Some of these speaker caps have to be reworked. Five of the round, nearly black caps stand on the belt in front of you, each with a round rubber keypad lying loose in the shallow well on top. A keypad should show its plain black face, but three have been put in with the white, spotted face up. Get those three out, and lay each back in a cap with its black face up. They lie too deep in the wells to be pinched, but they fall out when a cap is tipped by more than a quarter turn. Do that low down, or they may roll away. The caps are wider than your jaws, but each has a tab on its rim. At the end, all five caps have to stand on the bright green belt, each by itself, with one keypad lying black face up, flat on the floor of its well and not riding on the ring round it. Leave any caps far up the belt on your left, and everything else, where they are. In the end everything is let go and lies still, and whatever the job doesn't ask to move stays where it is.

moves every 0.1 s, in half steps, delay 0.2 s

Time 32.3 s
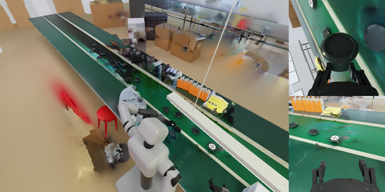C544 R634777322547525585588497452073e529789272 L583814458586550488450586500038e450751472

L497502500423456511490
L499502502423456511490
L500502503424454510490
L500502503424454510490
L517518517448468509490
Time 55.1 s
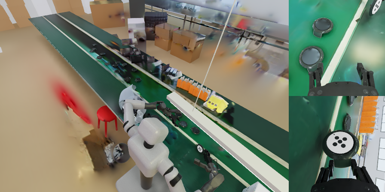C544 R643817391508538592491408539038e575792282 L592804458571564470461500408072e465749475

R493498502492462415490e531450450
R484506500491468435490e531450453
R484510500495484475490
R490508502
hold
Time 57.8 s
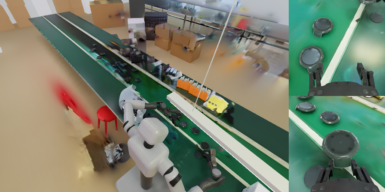C544 R649820394514543589599488491039e574798292 L592804458571564470461500408072e465749475

R520514517495510506490
R521516515495510506490
R520514517496508507490
R517514514496508507490
R517514514496510507490
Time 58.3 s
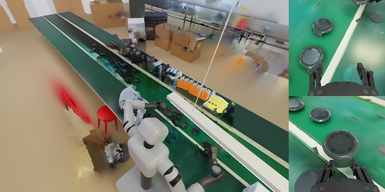C544 R654825398519548585598493482039e576799297 L592804458571564470461500408072e465749475

R518516515496510507490
R520516517496510507490
R520516517496510507490
R520516517496510507490
R517514514498508506490
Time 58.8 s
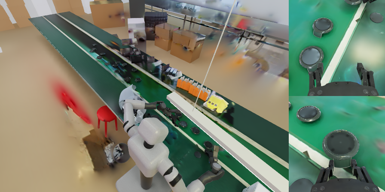C544 R660828401524553581596498473039e578799302 L592804458571564470461500408072e465749475

R517514514496508505490
R517520514493508502490
R511514515496506502490
R504514508
R500516503
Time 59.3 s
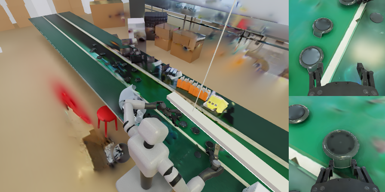C544 R664832404528557577594500466039e580799307 L592804458571564470461500408072e465749475

R499512502500500500514
R497504503500500500507
R497502503500500500505
R497502503
R497502503
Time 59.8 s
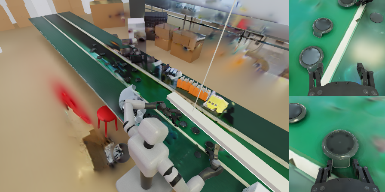C544 R665834404529557577594500465046e580799308 L592804458571564470461500408072e465749475

R497502503
R495486493499498502527
R494470485500498500527
R495440481501500498517
R497424479
R500446487
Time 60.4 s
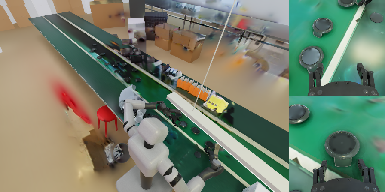C544 R663829402527558577594501466071e580799306 L592804458571564470461500408072e465749475

R504480495
hold
hold
R466502497490486499500e505492481
R380518488470458501500e517474442
R309538466455436507500e522456414
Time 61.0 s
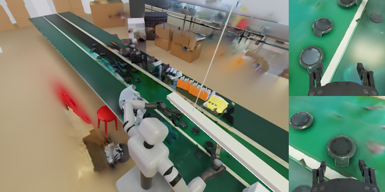C544 R660822400525559577595499470072e581797302 L592804458571564470461500408072e465749475

R332542458460446508500e518460429
R421522476482476503500e507480467
R482506493496494499500
hold
hold
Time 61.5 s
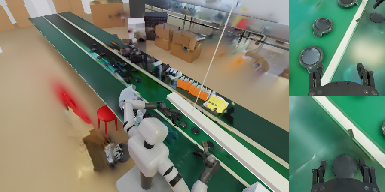C544 R631828394498577564600500503072e584791290 L592804458571564470461500408072e465749475

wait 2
R505510497
R509520492
R512526486
R506526490
R504524495
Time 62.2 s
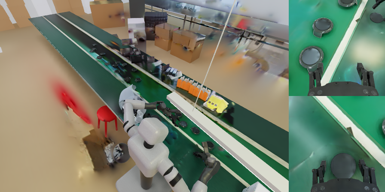C544 R632831393498577564600499504072e584791290 L592804458571564470461500408072e465749475

R501520498
R500518500
R499512502502502501479e502496494
R497506500500500503479e504494495
R498504496499500502486
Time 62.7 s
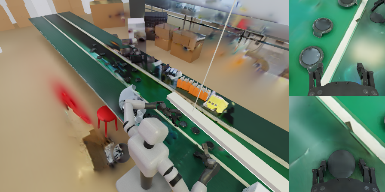C544 R632835393498576565600500503065e583792290 L592804458571564470461500408072e465749475

R500504497499500502490
R500504497499500502490
R500504497500500500490
R500464497
R498422499
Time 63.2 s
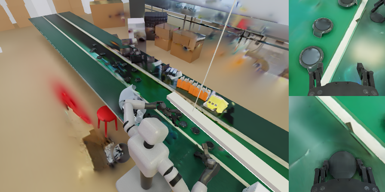C544 R632835393498576565600500504061e584791289 L592804458571564470461500408072e465749475

R505434504
R506472505
hold
hold
R525496513503508500490e504506514
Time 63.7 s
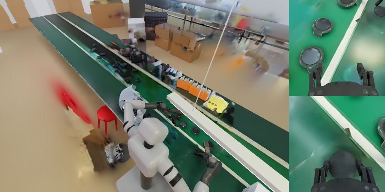C544 R632826393498576565600500503061e586790291 L592804458571564470461500408072e465749475

R585494542511528496490e507518548
R641492571521546494490e511530587
R653494586523550498490e514528611
R628496581518544500490e514516608
R578496557512528502490e510506576
R529498524506510502490e503502534
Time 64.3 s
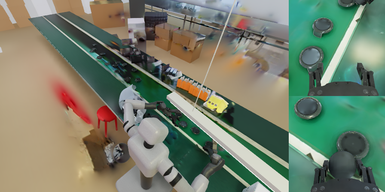C544 R663826408525567570595498468061e588794305 L592804458571564470461500408072e465749475

R509496505
R503496500
R500496503
R500496503
R502496501
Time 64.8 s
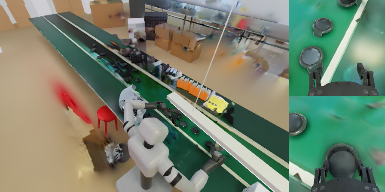C544 R666826411528566570593500463061e589794313 L592804458571564470461500408072e465749475

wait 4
R504504511
R508508522
R508510528
R506510524
R501514511
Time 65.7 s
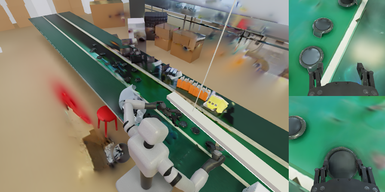C544 R668826415528565571593500463061e590794316 L592804458571564470461500408072e465749475

R499520502
R495516491
R490510484
R493504486
R498504490
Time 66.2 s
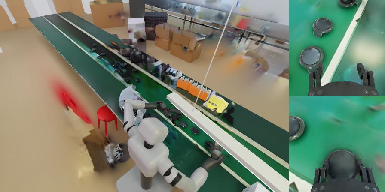C544 R668828415528565571593500464061e590794317 L592804458571564470461500408072e465749475

R498504493500502500514
R498504496499502502512
R500504497499500502509
R500500500
hold
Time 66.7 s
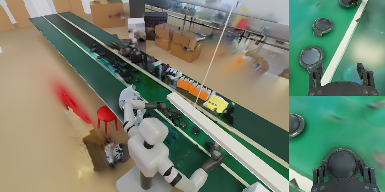C544 R668829414528565571593500463072e589794315 L592804458571564470461500408072e465749475

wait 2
R495458488
R492412478
R499430489
R504472498
R498500499
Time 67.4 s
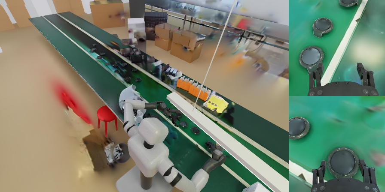C544 R667818411528565571593500463072e590793312 L592804458571564470461500408072e465749475

hold
R510486469502508501500e496502483
R535454399502522501500e488500449
R551422345501532498500e484496422
R541426370501526496500e487494432
R515462442501510496500e493496468
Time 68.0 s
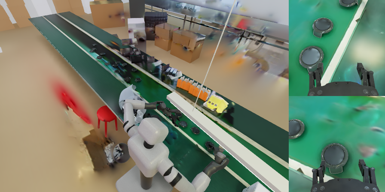C544 R672810394536565567587501451072e590793307 L592804458571564470461500408072e465749475

R500492487
hold
hold
hold
hold
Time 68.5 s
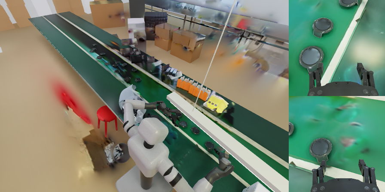C544 R674805386540565565585500447072e588792300 L592804458571564470461500408072e465749475

hold
hold
hold
hold
hold
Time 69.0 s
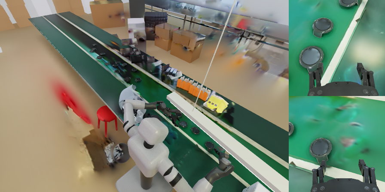C544 R674805386540564565585500447072e588792300 L592804458571564470461500408072e465749475

hold
hold
hold
hold
hold
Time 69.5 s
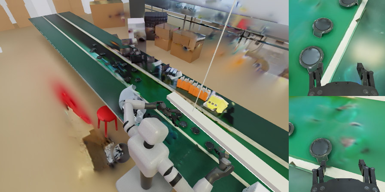C544 R674805386540564565585500447072e588792300 L592804458571564470461500408072e465749475

done
